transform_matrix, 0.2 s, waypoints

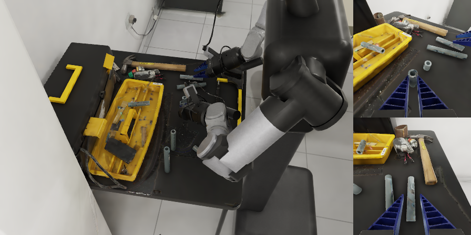R 308 -342 40, 86 6 -50, 8 -100 1, 37. L 327 -113 61, 59 -64 -50, -74 -68 0, 19. Camera 190 763 1080, 11 -62 -78, -98 -19 1
right matrix: 0.501 0.076 0.862 0.308 0.043 -0.997 0.063 -0.342 0.864 0.006 -0.503 0.040; gripper: 0.037
left matrix: 0.338 -0.735 0.587 0.327 -0.367 -0.678 -0.638 -0.113 0.867 0.000 -0.499 0.061; gripper: 0.019

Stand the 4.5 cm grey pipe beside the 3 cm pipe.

right gripper: 0.038
left matrix: 0.288 -0.765 0.577 0.328 -0.339 -0.644 -0.685 -0.121 0.896 0.002 -0.445 0.048; gripper: 0.006
